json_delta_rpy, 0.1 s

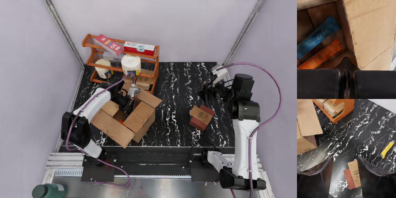R 264 -236 351, 74 52 -43, 58 -82 0, 44. L 230 115 150, -11 -67 -74, -63 -53 57, 0. Camera -159 2 975, 51 3 -86, 1 -100 -2

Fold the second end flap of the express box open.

{"right": {"position": {"x": -0.1, "y": -0.1, "z": 0.4}, "grip": 0.49}, "left": {"position": {"x": 1.2, "y": 0.1, "z": 6.4}, "rotation": {"roll": 0.1, "pitch": -0.2, "yaw": 0.0}}}
